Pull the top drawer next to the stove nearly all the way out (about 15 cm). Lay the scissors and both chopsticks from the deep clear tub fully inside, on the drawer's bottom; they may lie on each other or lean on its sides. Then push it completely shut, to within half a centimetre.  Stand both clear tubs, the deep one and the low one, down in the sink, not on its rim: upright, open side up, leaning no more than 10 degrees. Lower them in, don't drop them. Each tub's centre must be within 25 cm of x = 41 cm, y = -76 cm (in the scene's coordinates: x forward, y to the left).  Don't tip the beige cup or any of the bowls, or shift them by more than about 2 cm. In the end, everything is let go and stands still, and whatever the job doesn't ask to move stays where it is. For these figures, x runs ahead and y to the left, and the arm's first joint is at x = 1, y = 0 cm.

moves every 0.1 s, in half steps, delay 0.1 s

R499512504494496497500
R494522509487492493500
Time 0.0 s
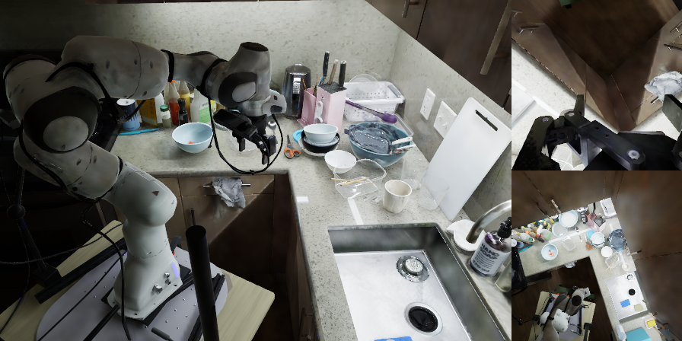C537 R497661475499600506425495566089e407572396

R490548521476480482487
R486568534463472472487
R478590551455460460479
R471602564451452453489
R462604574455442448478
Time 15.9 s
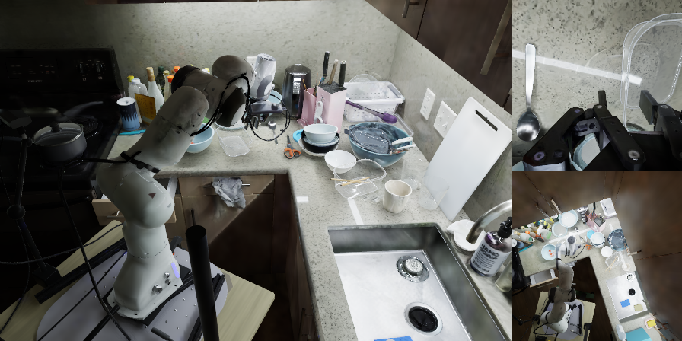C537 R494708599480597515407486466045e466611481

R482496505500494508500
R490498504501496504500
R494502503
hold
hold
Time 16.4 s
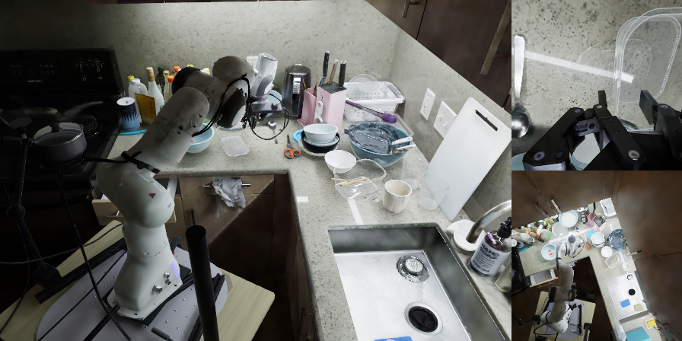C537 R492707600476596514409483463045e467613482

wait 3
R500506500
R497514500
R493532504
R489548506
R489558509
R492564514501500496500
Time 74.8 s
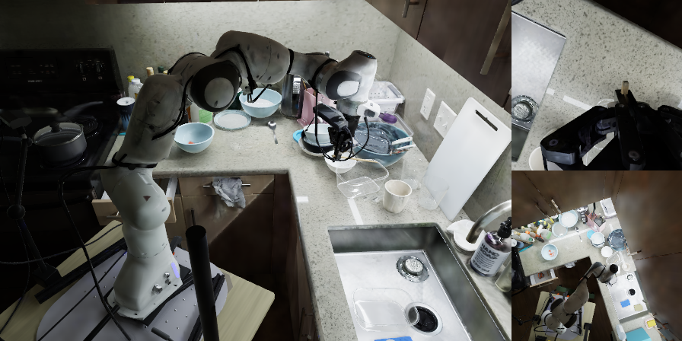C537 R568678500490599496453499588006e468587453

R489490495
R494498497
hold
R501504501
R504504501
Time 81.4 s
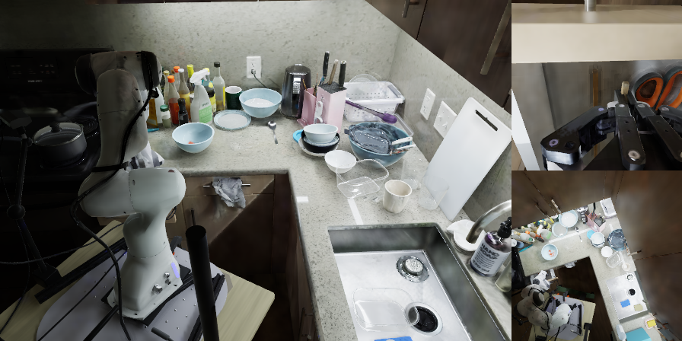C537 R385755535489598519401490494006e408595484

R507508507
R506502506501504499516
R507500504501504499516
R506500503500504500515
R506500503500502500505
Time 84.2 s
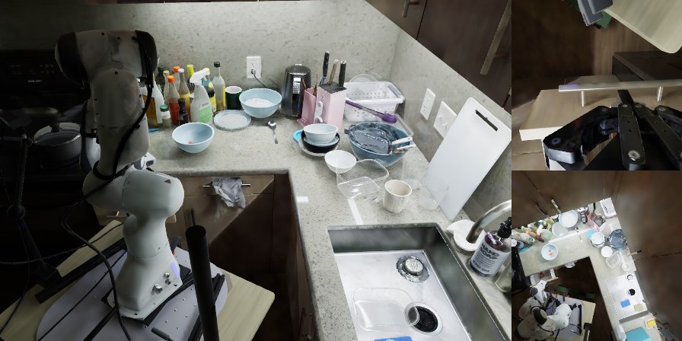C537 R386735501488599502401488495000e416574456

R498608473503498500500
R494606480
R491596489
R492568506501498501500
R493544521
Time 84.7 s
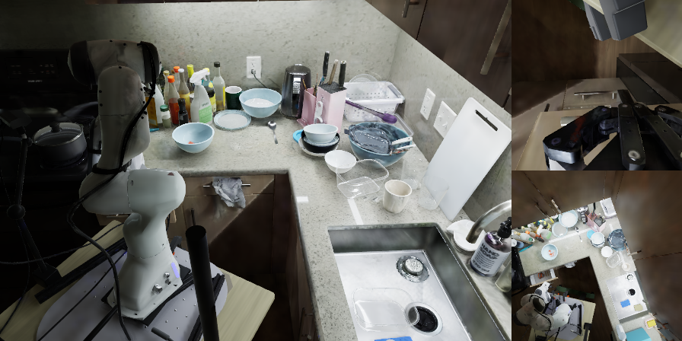C537 R387752497489599504401489496000e412585474

R494522535504498501500
R494508547506496500500
R492502557508494500500
R494500564511494500500
R492500586517494500500
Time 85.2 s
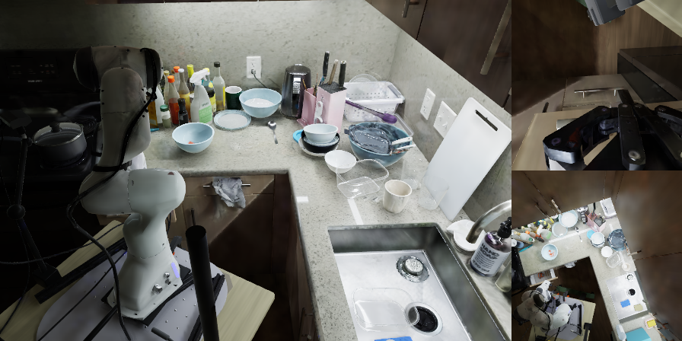C537 R386755502489599506401489498000e410590480

R490498605521494501500
R489498623527496501500
R489498635530496501500
R490496637533496501500
R489496635533498501500
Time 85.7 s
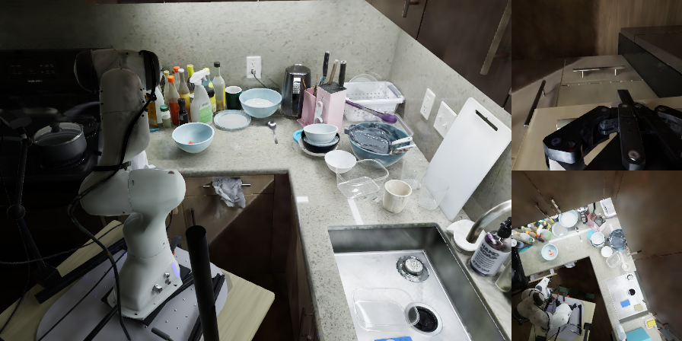C537 R386755516488598516401489497000e409593482

R491494627530498501500
R491494619525496500500
R490492608523496500500
R493490599520496500500
R493488588518496498500
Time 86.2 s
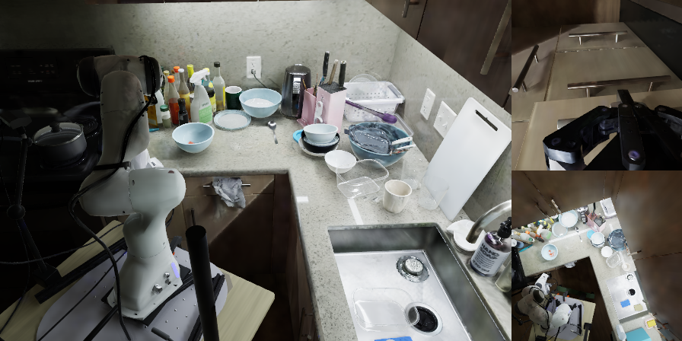C537 R385756534488595529401488497000e408599487

R493488579517496500500
R494486572516496498500
R493486568516496498500
R494486561513496498500
R494486558513496498500
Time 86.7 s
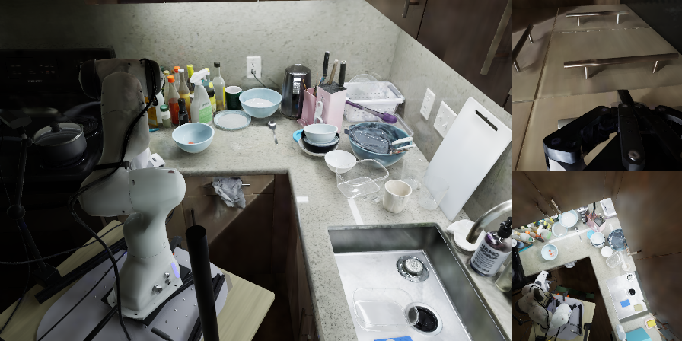C537 R385756543488593534401488497000e407602489

R494484552513494498500
R494482555513494498500
R495480554513496498500
R495480554513496498500
R495480554513496498500
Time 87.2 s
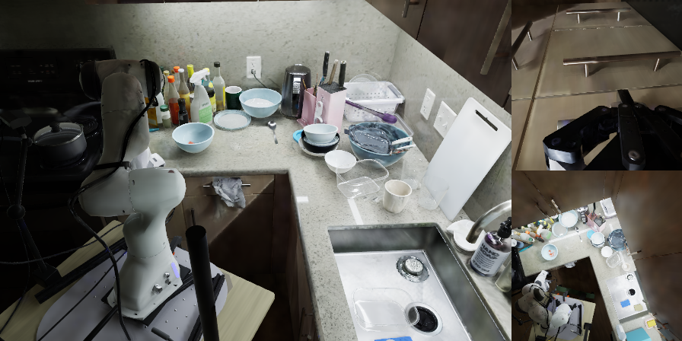C537 R385757544488593535401489496000e407602489

R494478552513496498500
R494478552511496500500
R494478552511496500500
R494478552511496500500
R494478552511496500500
R494478552511496500500
R494478552511496500500
R499482518508496500500
R504488484506496500500
R508470460499496499500
R512454439490494499500
R523422419480494497500
R532390406473494496500
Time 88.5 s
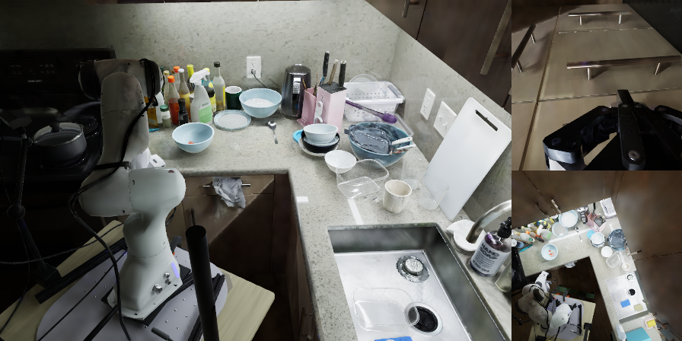C537 R386756541489593534401489496000e407600487

R549356403469492495500
R566334403467492493500
R582318407472494492514
R593314412476494491506
R605316420481498490507
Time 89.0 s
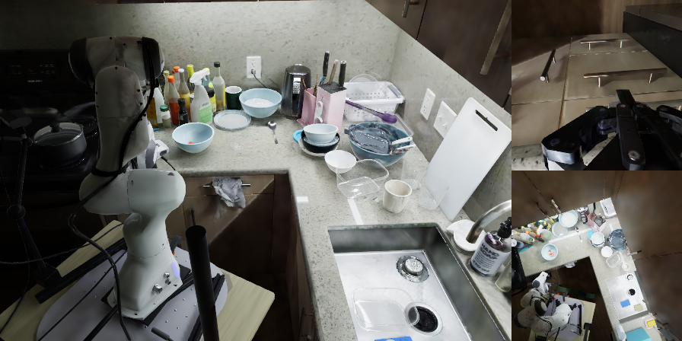C537 R394734530490598518400490498008e415579465

R611320426486504492500
R621332436494510494509
R629342441499516496505
R649366444500522497510
R660386446501526499506
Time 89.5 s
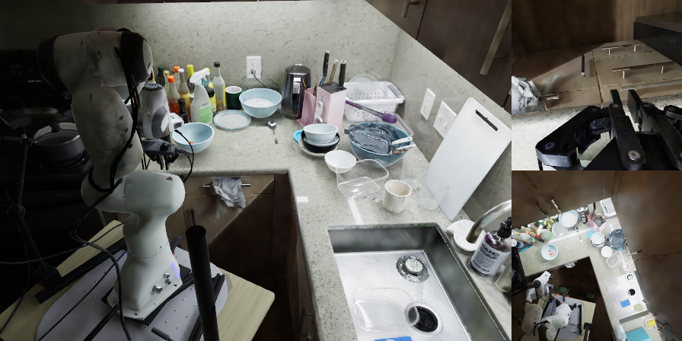C537 R418702524494599513401493509016e419567427

R673416448501528499512
R679438448500528497507
R683460449500530497512
R685472453500530497506
R686482457500532497510
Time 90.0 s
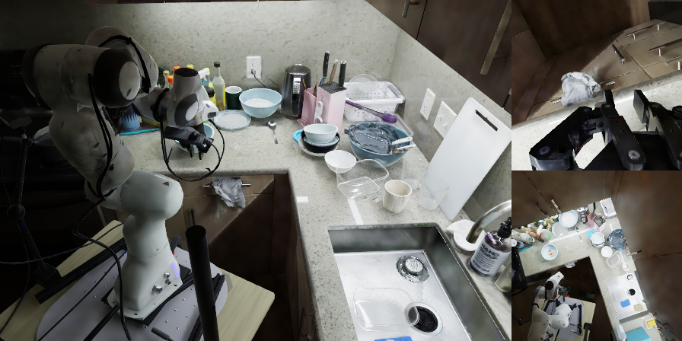C537 R449690520497598517405492530033e418567412

R688484464499532499506
R689492471499532499508
R692500477499532499500
R696506481497532500500
R699508484497532497500
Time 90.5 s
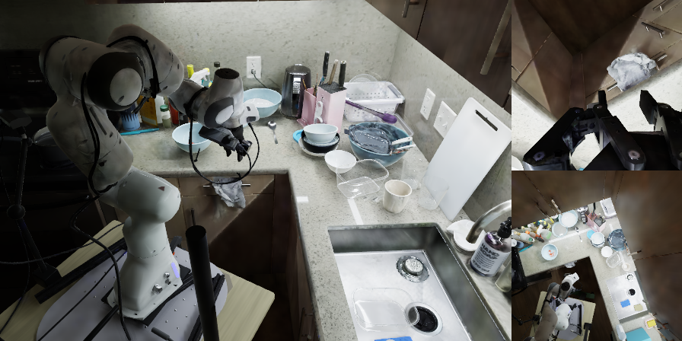C537 R484687513502598521416490553044e422567417

R702510487499532499500
R702510490499532499500
R702510492500532500500
R702510492500532500500
R702514492500532500500
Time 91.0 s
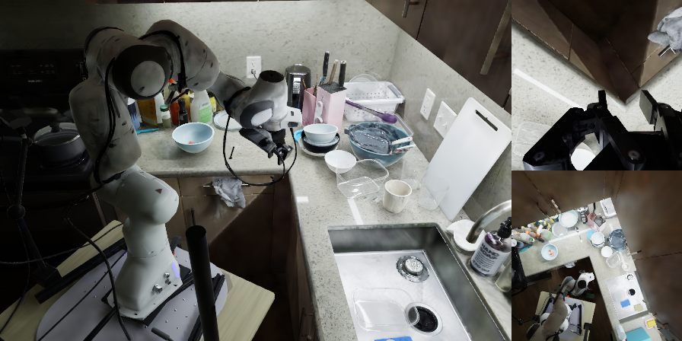C537 R524686509508597522433489574044e436569432

R701516491501532501500
R699518492500532503500
R698520491499530504500
R698526491500528506500
R698530494500526506500
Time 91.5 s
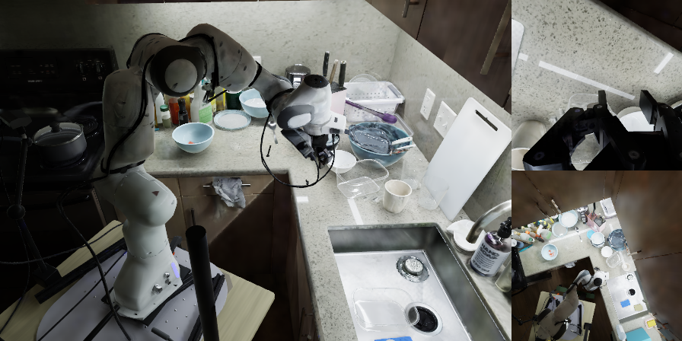C537 R557688505515596522451488587044e451576446

R692542494500522506500
R687552497500518506500
R657558502500512506500
R633560506500506506500
R589550514
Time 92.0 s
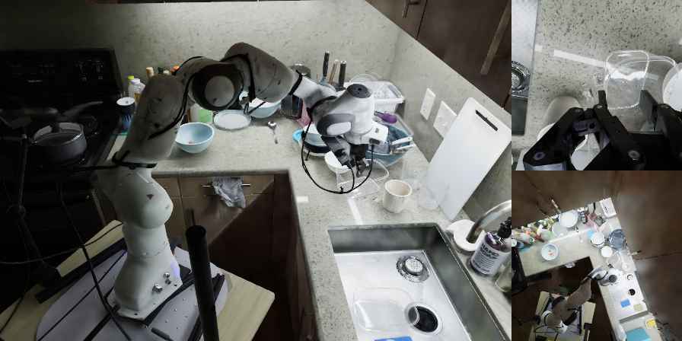C537 R590695502518596520465487593044e470591457

R555538517
R529520516
R512504514503498506500
R504496510503498506500
R499494507503498506500
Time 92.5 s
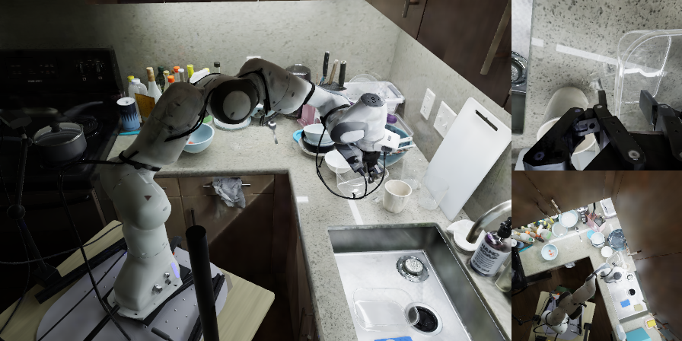C537 R600701503518596519465488593044e479602460

R496494504502498507500
R494498503502500507500
hold
hold
hold
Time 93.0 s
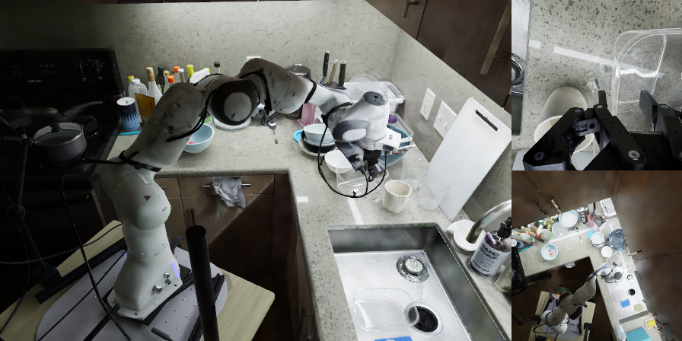C537 R599701503516597520465486593044e479602459

hold
hold
hold
hold
hold
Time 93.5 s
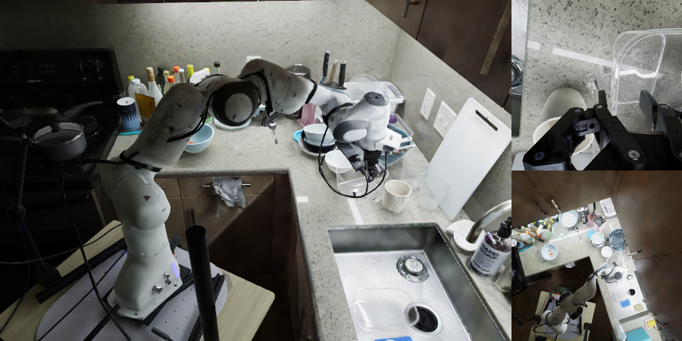C537 R599701504516597520466486593044e480603459

hold
R501506499
R503514500
R506532503
R509548506
R513558510500502497500
R517560511
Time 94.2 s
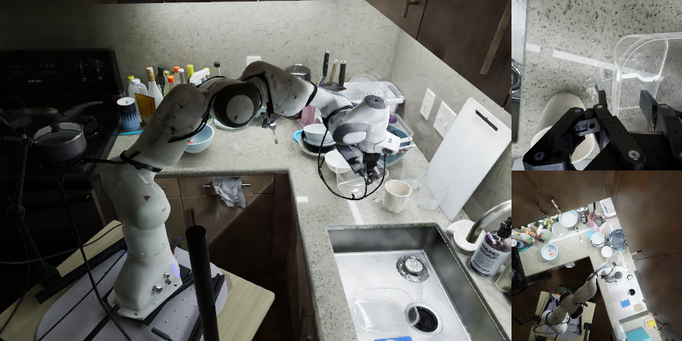C537 R599706504514597519466486593044e481605460

R520548511
R521534510503502494500
R520516508503502494500
R518504507504502496500
R516500507504502496460
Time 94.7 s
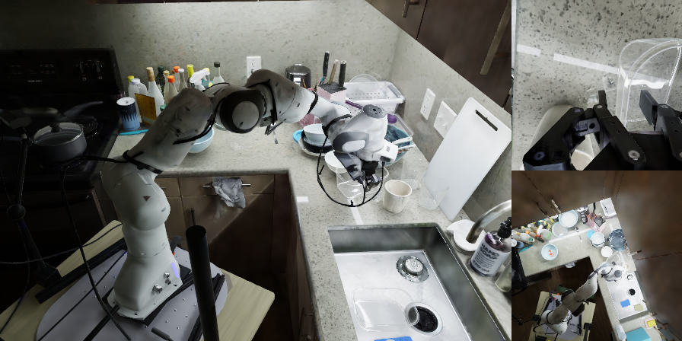C537 R599713505514597518466487593044e483609461

R514498505504502496460
R510500504504502496460
R509502506504502496470
R507502504504502496480
R506502503503500497490
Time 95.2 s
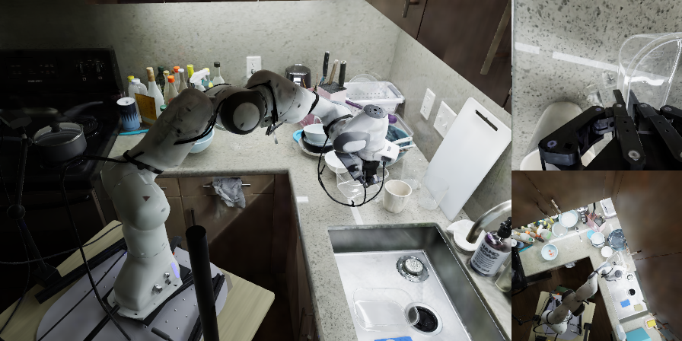C537 R601713505515597519467486593008e484610461

R501500499500500497495
R499496496500500497495
R490486490
R479478485
R461456474
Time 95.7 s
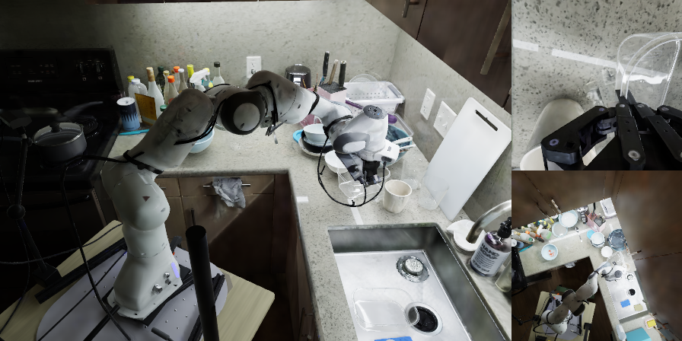C537 R602713506516597520467486594005e483609461

R446436464
R433420457
R423412453
R426424456496494501496
R431438462496494501496
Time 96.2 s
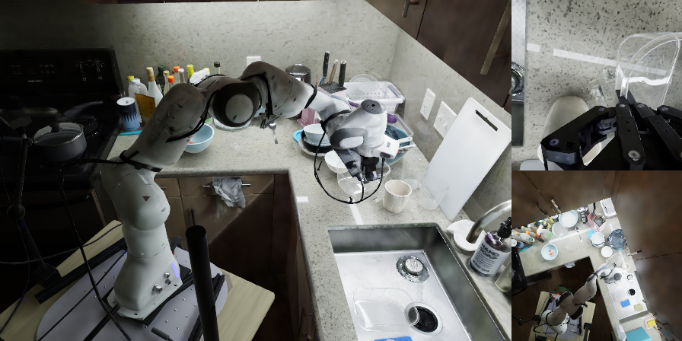C537 R598704502517596521469485594005e480602458

R443462470496494501496
R454478475496494501496
R463486478494494500496
R470488479494494500496
R474488483493494499496
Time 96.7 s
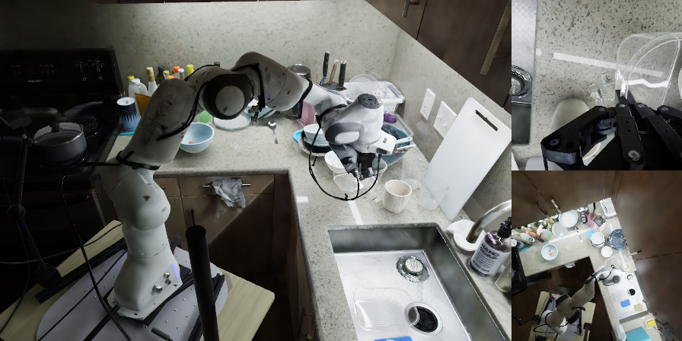C537 R593700500516596522470484594005e475595456

R477486483493494499496
R477486486496494499496
R481490490
R489496492
R496502493
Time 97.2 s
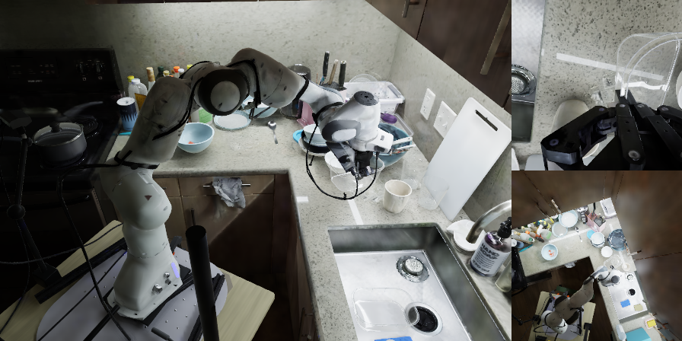C537 R590698498516597520467486593005e473593456

R500504497
R504506501
R506504503
R507502504
R507502504
R506502503
R506502503
R506502503
R506502503
R506502503
R506502503
R506502503
R506502503
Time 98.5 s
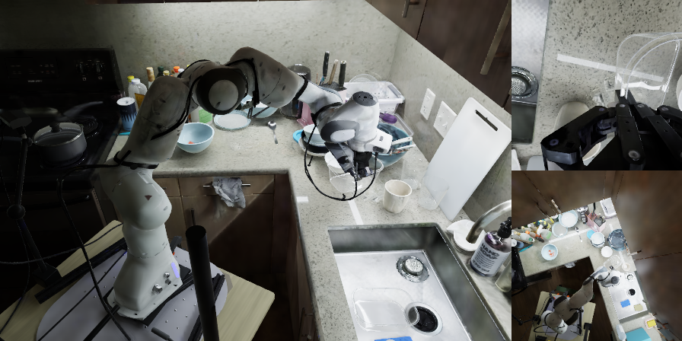C537 R590698497516597520466486593005e472592456

R506502503
R503500503
hold
hold
hold
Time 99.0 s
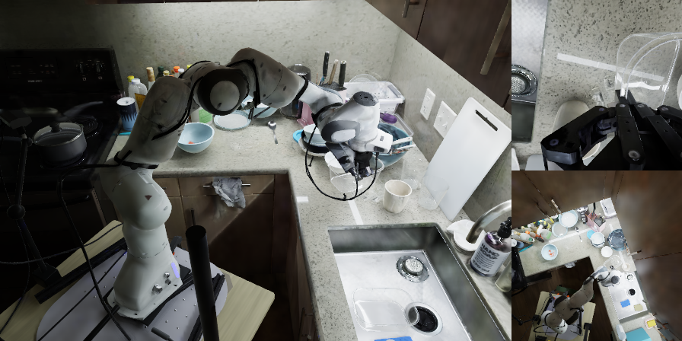C537 R590698498516597520466487593005e473592456

hold
R493498485501504501496
R485496472
R471490435501510501496
R456486405501514501496
R441482365501520501496
R432478340501524501496
R439484327504526501496
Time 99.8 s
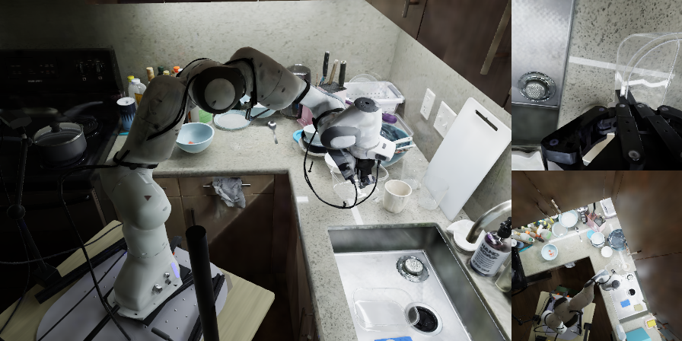C537 R589698481518597517475488596005e471589451

R449492323504524501496
R470512329504522501496
R490528338503520500496
R508558363504518499496
R521582381504514499496
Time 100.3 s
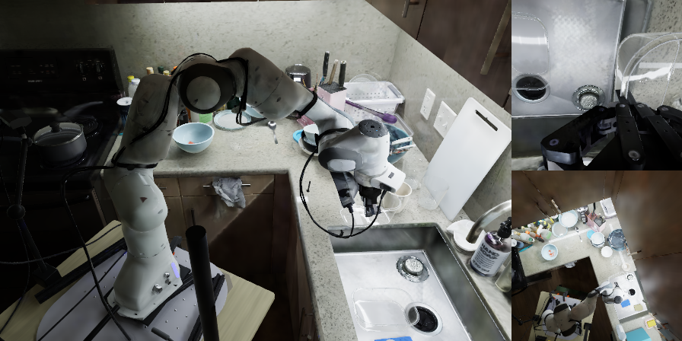C537 R588700447520597514491487599005e471585443

R523616413501508499496
R523640442
R521656473
R518662493
R517652503
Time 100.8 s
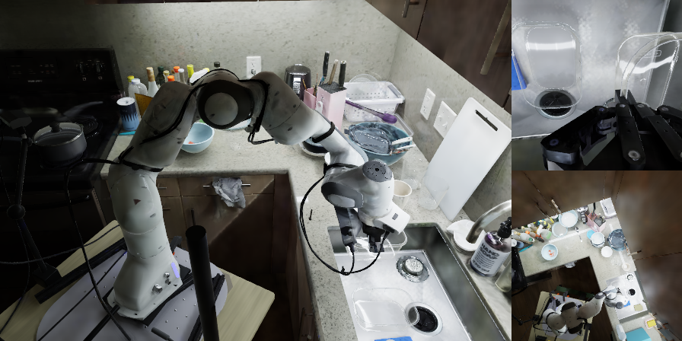C537 R590721434520597513495487599005e480594440

R516642504
R516616501
R516596501
R514568500
R513550501504500496496
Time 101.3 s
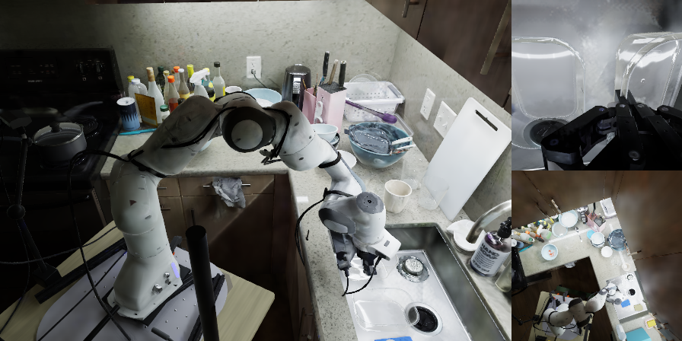C537 R590746435519597513495488599005e491608441

R513530501504500496496
R510516501
R507508501
R501508501
R501506501503500497522
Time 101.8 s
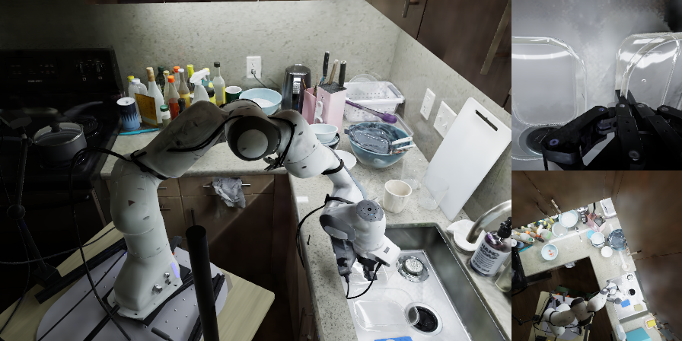C537 R592751435520597514495487599005e494612440

R499506501503500497522
R499506501501500499520
R497506500501500499511
R496496499
R494484497
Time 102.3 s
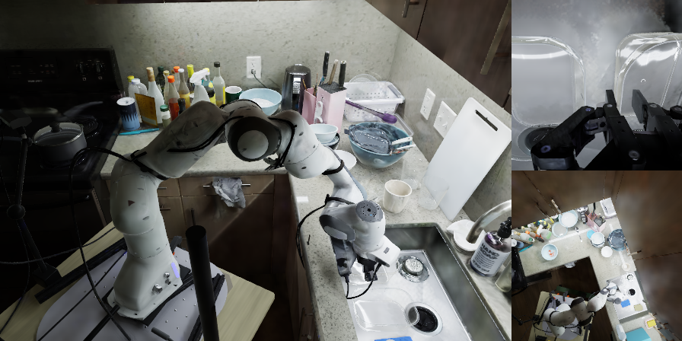C537 R592751435521597514495487599027e494612440

R487454493
R481426490
R470386491
R453354488
R433330491500498506500
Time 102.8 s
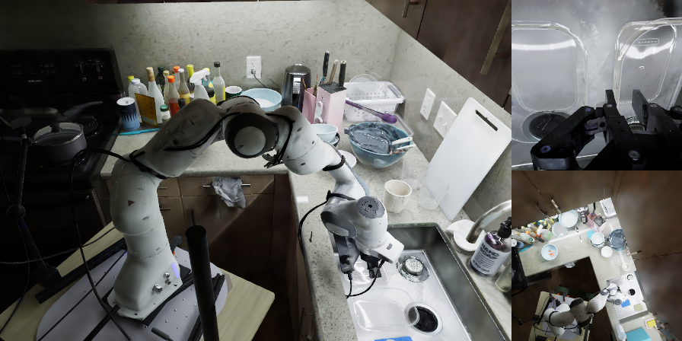C537 R594741433525596514494487599027e490606439

R417318497500500508500
R408330503502502510500
R403346506503504511500
R407386504503504511500
R415418501502504513500
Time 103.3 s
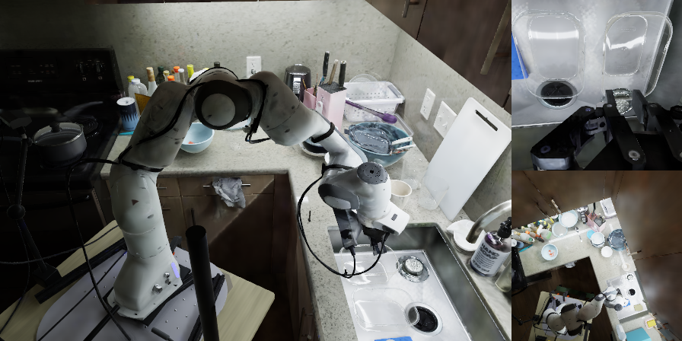C537 R590713433526596514492487599027e478590438

R429456501500506511500
R442480500500506511500
R452494501500506511500
R458498501500504511500
R462496499499504510500
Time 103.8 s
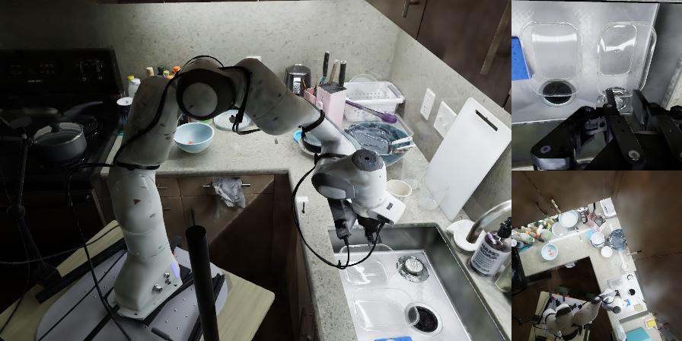C537 R585706433525596515492486599027e470583436

R463496501499504510500
R469492501500504508500
R479492502
R487492502
R496496499
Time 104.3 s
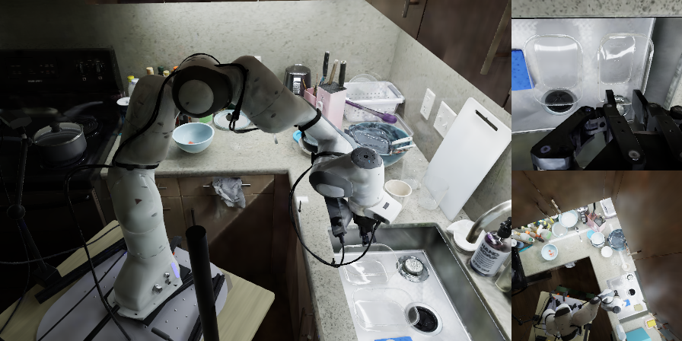C537 R581706433521597514494487599027e469582437

hold
R503504500
R503504500
R504504501
R506504500
R506504500
R506504500
R506502500
R506502500
R506502500
R506502500
R506502500
R506502500
R506502500
R506500500
R506500500
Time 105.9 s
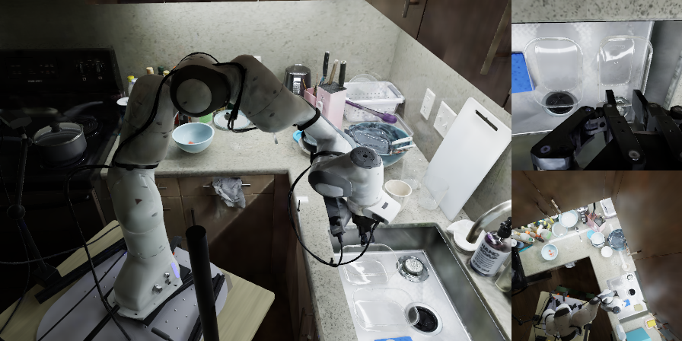C537 R580705433520597514495486599027e468581436

hold
hold
hold
hold
hold
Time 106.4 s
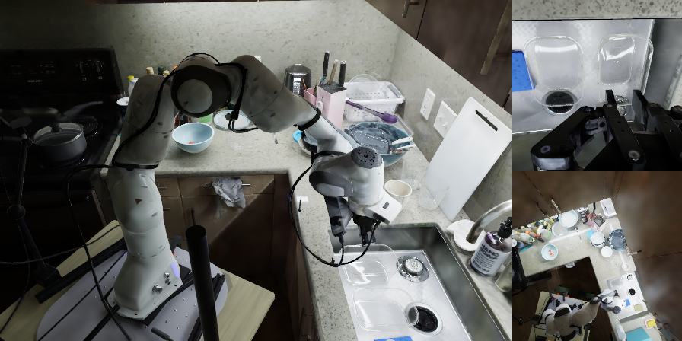C537 R580705433520597514495487599027e468582436

hold
hold
hold
hold
hold
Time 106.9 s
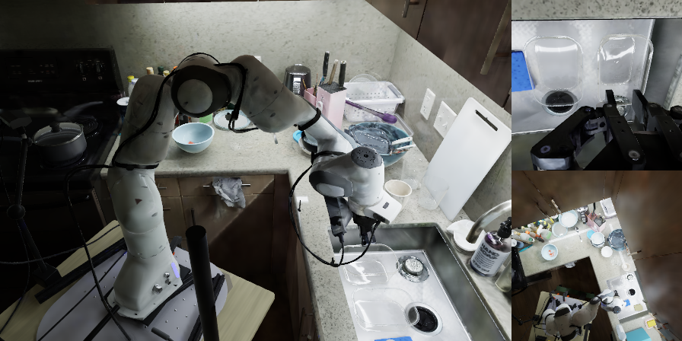C537 R580705433520597514495487599027e468582436

hold
hold
hold
hold
hold
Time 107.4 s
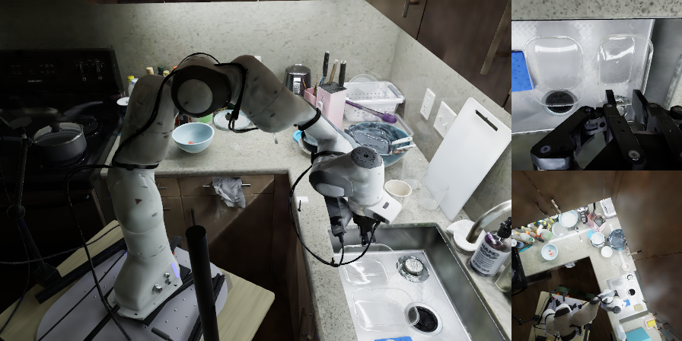C537 R580705433520597514495487599027e468582436

done
